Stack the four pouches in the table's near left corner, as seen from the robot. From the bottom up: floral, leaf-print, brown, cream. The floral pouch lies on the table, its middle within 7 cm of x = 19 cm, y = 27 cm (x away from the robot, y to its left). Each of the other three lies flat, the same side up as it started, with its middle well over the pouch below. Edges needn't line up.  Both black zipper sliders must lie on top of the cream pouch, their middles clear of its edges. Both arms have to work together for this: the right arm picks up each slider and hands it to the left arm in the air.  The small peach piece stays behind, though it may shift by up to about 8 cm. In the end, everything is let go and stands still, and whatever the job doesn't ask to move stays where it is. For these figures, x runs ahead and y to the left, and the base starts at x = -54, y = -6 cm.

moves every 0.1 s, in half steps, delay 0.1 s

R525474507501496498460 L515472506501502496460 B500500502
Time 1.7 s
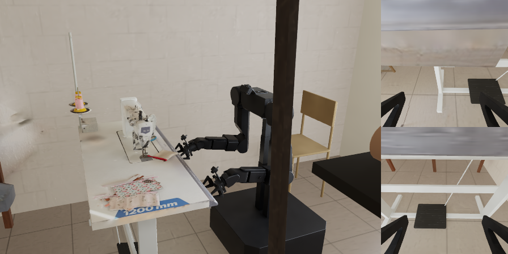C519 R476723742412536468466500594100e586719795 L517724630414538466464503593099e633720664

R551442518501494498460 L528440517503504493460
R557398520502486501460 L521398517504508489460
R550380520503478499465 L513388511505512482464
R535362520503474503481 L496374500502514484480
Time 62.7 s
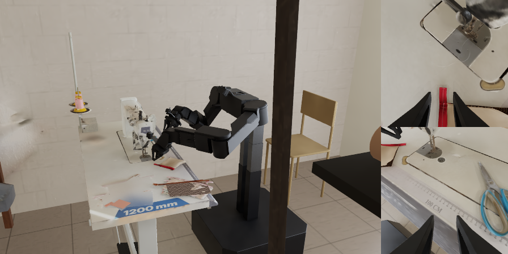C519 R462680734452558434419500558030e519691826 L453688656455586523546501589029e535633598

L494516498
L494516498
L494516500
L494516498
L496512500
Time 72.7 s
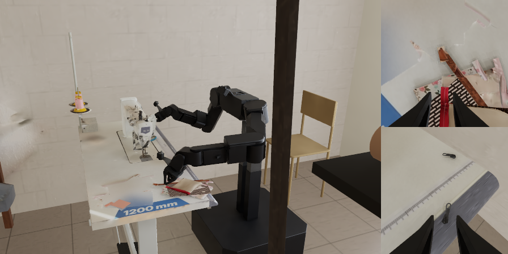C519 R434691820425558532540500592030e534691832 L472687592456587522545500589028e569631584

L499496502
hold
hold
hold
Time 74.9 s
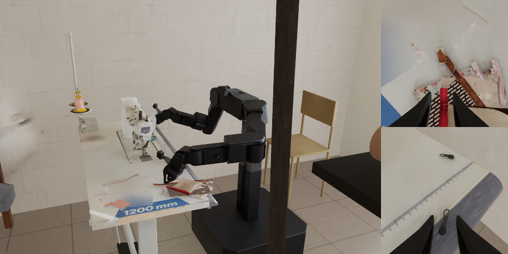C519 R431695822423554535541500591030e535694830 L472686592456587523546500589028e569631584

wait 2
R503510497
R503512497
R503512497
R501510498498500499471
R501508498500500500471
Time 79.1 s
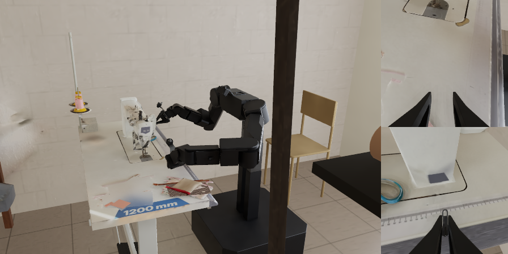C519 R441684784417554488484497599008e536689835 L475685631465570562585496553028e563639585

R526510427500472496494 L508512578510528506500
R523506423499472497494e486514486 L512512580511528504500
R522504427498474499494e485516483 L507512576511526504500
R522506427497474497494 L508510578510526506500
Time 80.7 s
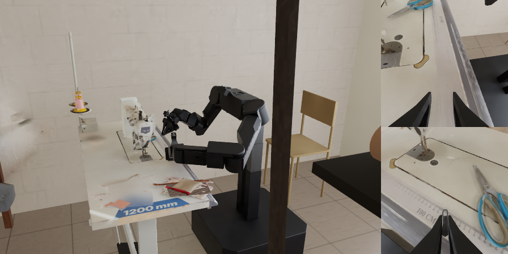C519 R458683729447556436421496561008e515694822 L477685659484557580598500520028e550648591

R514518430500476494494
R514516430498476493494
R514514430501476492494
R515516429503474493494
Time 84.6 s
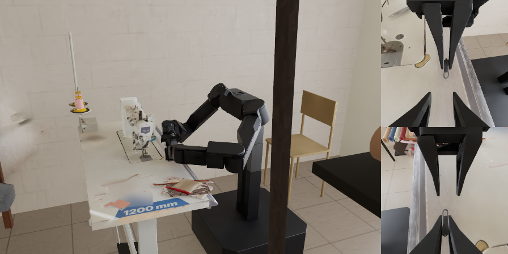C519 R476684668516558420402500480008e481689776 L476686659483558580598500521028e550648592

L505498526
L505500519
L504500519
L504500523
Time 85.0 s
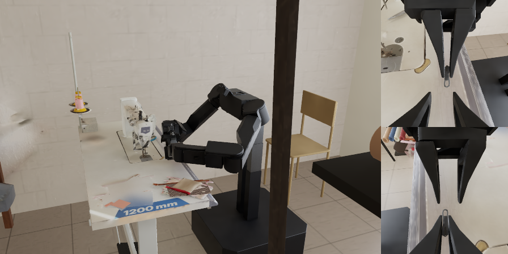C519 R476684668516558420402500480008e481689776 L476685662482558580598501521028e549649592

L505498526
L506500524
L504500517
L506500513
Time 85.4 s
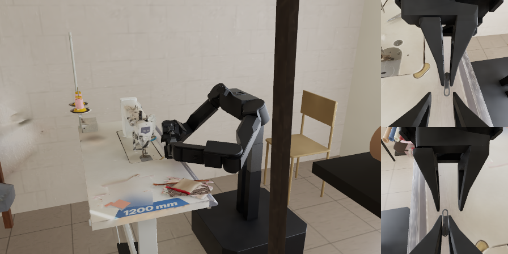C519 R476684668516558420402500480008e481689776 L475685665483558580598501521028e548649593

L505500508
L505500508
L506500507
L506500507
L504500506
hold
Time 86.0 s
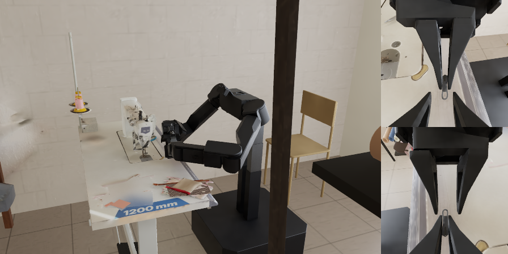C519 R476684668516558420402500480008e481689776 L476685666483558580598500520028e547649593

hold
hold
hold
L500500500500500500471
L500500500500500500471
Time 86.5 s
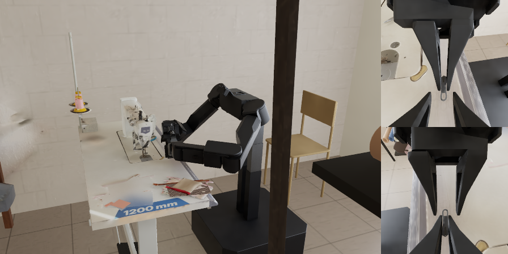C519 R476684668516558420402500480008e481689776 L476685666484557580598500520022e547649593

L500502500500500500484
L498500499502498501494
L498500499500498500494
L499502497500498500494
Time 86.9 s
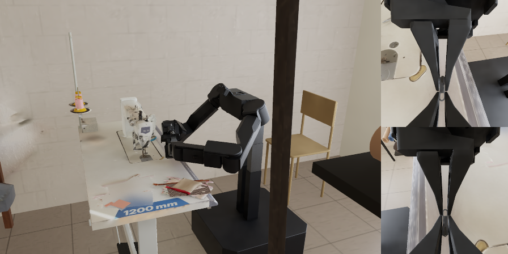C519 R476684668516559421402500481008e481689776 L476685666484558580598500520007e547649593

hold
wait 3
R501498498499500502521
R501500498500500500521
R500502500500500500517
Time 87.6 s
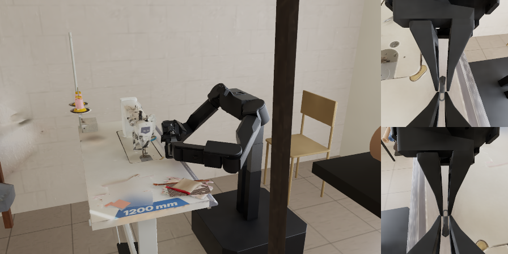C519 R476684668516558420402500480025e481689776 L476686666483558580598500521007e547649593

hold
hold
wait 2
R493498529500504500500 L505496472
R486494559 L511492444500496500494
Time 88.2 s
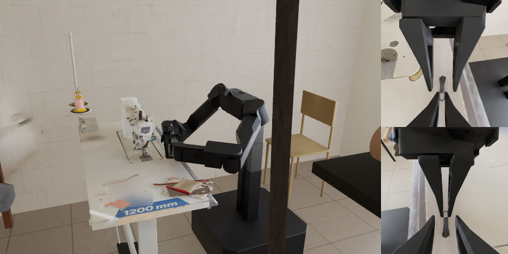C519 R476684668516558420402500480027e481688778 L478686667486557581598500518007e549649592

R487494561499504502500 L501494436498490499494
R476498568501512503500 L499494425497482501494
R482498568500512500500 L501492425499482502494
R486496574497510501500 L507494421499482502494
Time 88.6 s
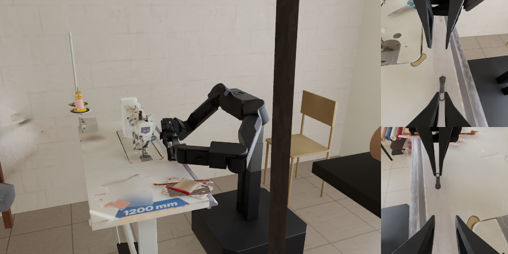C519 R473684680513558420401501485027e483688788 L479684655480557580597500524007e555647589

R475500580499516502500 L511502416500478500494
R476498579497516501500 L510508418499476497494
R480498578497516501500 L512510414499474497494
R486498557500512500500 L507504438498480499494
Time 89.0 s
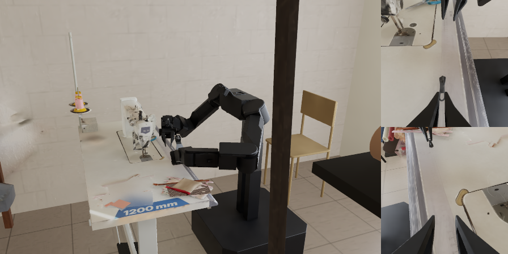C519 R468685694504558419400500496027e488687800 L482684642470557577593500537007e565645586

R487496555500512500500 L508506436498480499494
R480494561499514502500 L510504431500480500494
R477500577499516502500 L516506416499476497494
R480502561500512500500 L511506429499480497494
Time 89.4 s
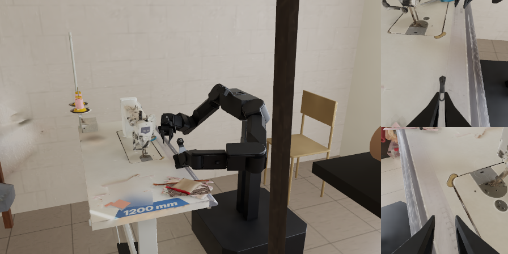C519 R464685705496558419400500505027e493685810 L485684631461557572588500547007e573644584

R483498555500512500500 L507506432498480499494e536502497
R480494561499514502500 L509504428500478500494e538504496
R475498576499516502500 L513508417501476498494
R479500558502512501500 L512508425497478497494
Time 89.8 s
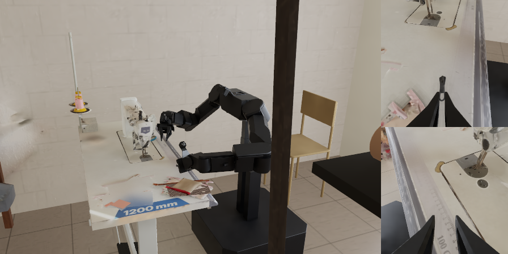C519 R460685715490558419401501513027e498683818 L487684622454556569583500555007e579644583

R481500555502512501500 L509504428498478499494
R477498560499514502500 L512504430500480500494
R469502578502518501500 L517508412499474497494
R475500559502512501500 L512506425497478497494
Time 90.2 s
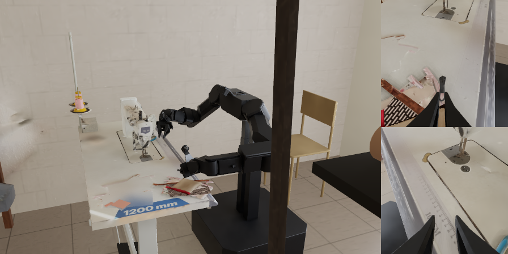C519 R456685726483558420402500521027e503679827 L489684611446556563576500565007e585642582

R474498554500512500500 L511508438498482499494
R468502565501516498500 L510512442500484500494
R461510584503520497500 L514518432499480497494
R466506564503516499500 L511514438497482497494
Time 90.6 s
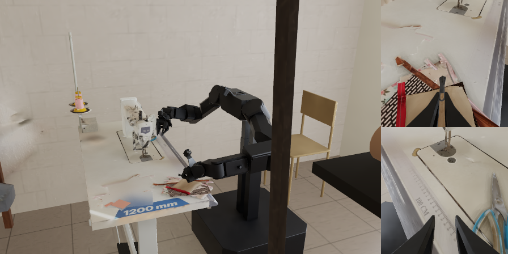C519 R451684738475558422405500530027e509674834 L491685600440556557568500573007e590640582

R468504560501516498500 L509518454499488497494
R468502567500516500500 L504528467500492500494
R461506584503520499500 L506538468499490497494
R466504564503516499500 L506528474499492497494
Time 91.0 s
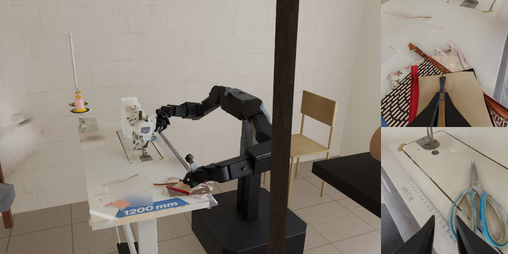C519 R446685749468557425408500539027e514670840 L493689594437557553564500577007e591640582

R470504559501514498500 L502512484
R468502567500516500500 L499502487
R460506587503522499500 L499504487
R468502565503516499500 L499504487
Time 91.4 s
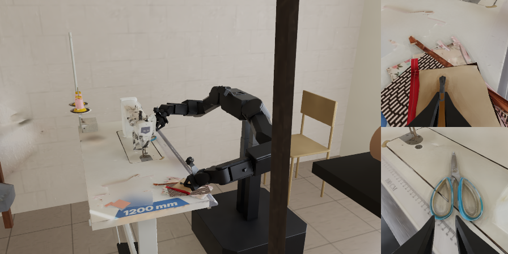C519 R442685758462557427411500546027e517666843 L493690593437557552564500577007e591641582

R470504561503514499500 L499504487
R468500567500516500500 L499504491
R460502585503522499500 L499502497
R470502566503516499500
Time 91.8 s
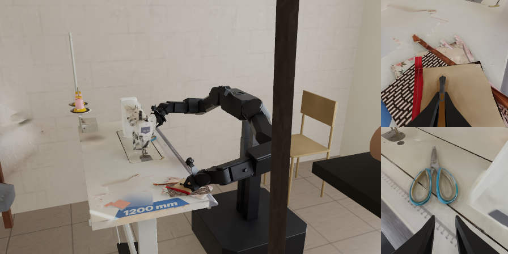C519 R436686771455558432417500555027e521663846 L493690591436558551562500578007e591641582

R472500562500514500500 L499502502502500501519
R469500569500516500500 L499502502502500501519
R460502585501520498500 L500502500500500500516
R470500566501516498500
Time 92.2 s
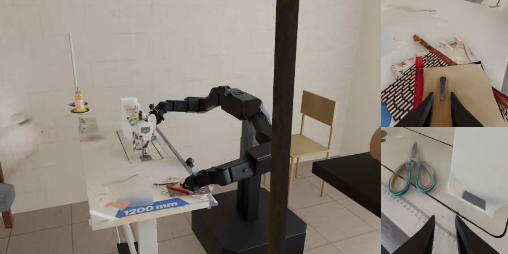C519 R432686780450558435421500561027e523661847 L493691591436557551562500578023e591641582

R471500564500516500500 L500478500
R469500569500516500500 L500456500
R462500586503520499500 L500438500
R469500567503516499500 L501448498
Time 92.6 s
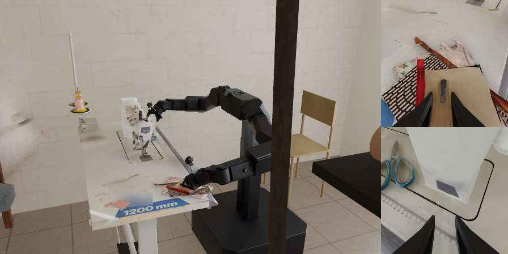C519 R426686792444558441428500569027e524660848 L492685591435557551561499579024e591640582

R471500564502516501500 L506474502
R468502571502516501500 L503492508
R460500585502520501500 L503492510
R467498569502516501500 L503490510
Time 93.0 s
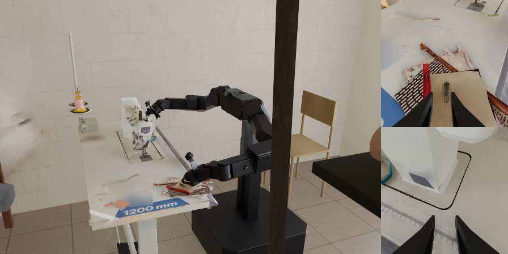C519 R422688801440558445433501574027e524659849 L492683590435557550561500579024e592639582

R466492564501516503500 L501490509
R462492569501516503500 L503492510
R455496581502520501500 L502492505
R466496564502516501500 L502496501
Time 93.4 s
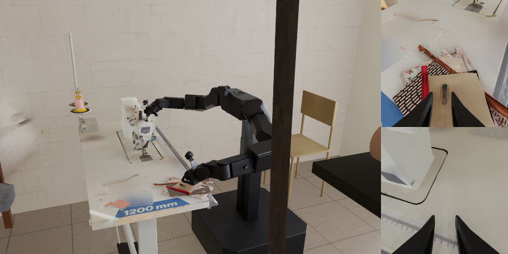C519 R415687814434557452442501581027e522658848 L492683591436557551562500578024e592638582

R470502561502514501500
R465506568503516499500
R458502580500520500500
R468498565502516501500
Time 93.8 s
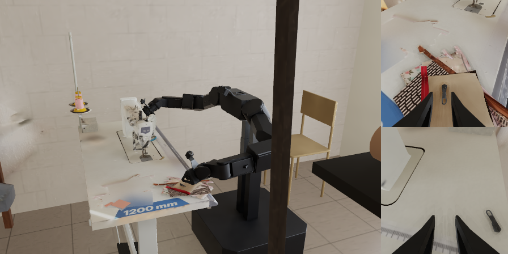C519 R409688824430557458449501586027e519657847 L492682591436557551562500578024e592638582

R476500557503514499500
R477500549503512499500
R477498549502512501500
R481498542500510500500
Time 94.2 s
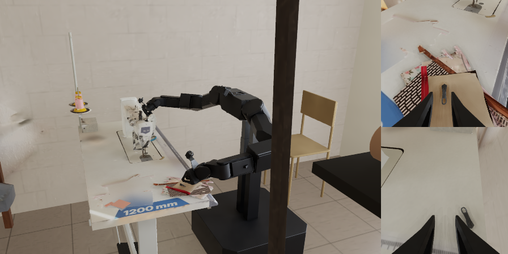C519 R404689832427558463455500589027e515656846 L492682591436557551562500578024e592638582

R488500536500508500500
R488500532500508500500
R492502527500506500500
R491498524
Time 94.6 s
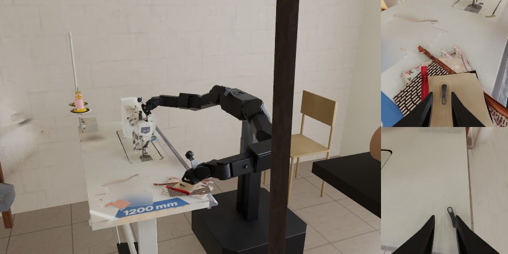C519 R402689836426557465458500591027e513656845 L492682591436557551562500578024e592638582

R491500524502506501500
R490500526502508501500
R495500519
R496498516
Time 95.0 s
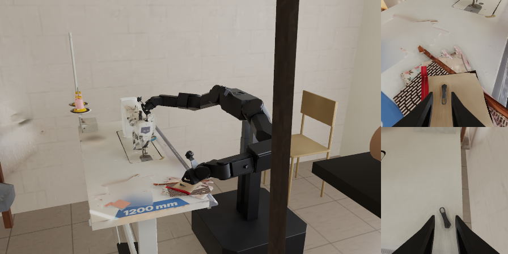C519 R401689839425558467459499591027e512655845 L492682591436557551562500578024e592638582

R498498512
R498498510
R499498508
R499498508
R499498508
R498498506
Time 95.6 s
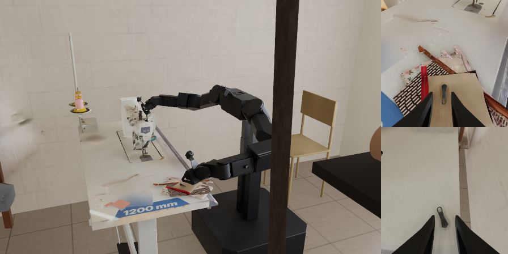C519 R401689840425558468460499592027e512655845 L492682591436557551562500578024e592638582

hold
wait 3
R501506496
R502512494
R504516491
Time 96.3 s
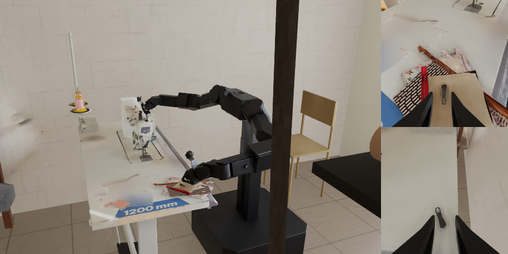C519 R401689840424557468461499592027e512655845 L492682591436557551562500578024e592638582

R504514491
R504520489
R502520488
R504522491
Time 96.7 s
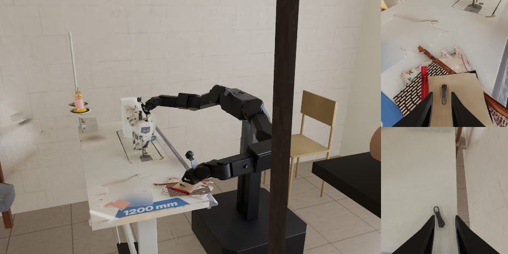C519 R401690840424557469462499592027e512656845 L492682591436557551562500578024e592638582

R505526493
R505526493
R506530496
R505530498
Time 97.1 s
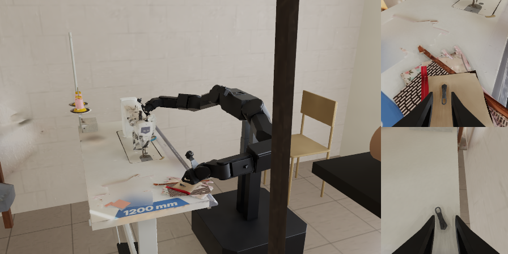C519 R400693839424556468461498592027e512657844 L492682591436557551562500578024e592638582

R505532498
R505530498
R503528497
R503530497
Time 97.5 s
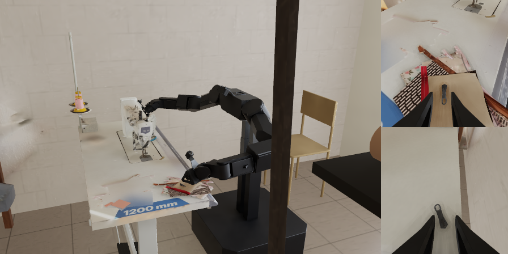C519 R400695840423556468461498592027e511657844 L492682591436557551562500578024e592638582

R500500500500500500500
R500500500
hold
hold
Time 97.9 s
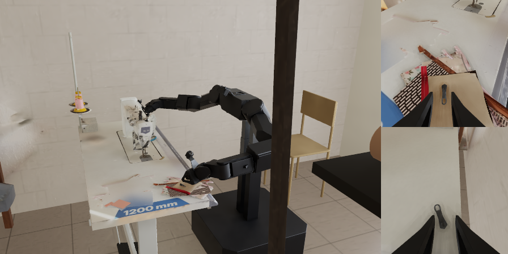C519 R400695840423556468460498592027e511657844 L492682591436557551562500578024e592638582

R500504500
R500506500
R500504500500500500473
R500506500500500500473
R502506501500500500487
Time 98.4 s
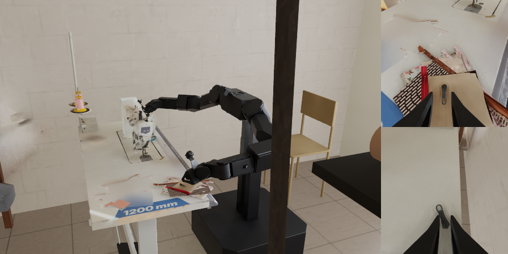C519 R400695840423556468460498592011e511657844 L492682591436557551562500578024e592638582

R502506501500500500490
R502506501500500500490
R501504498500500500490
R501476498
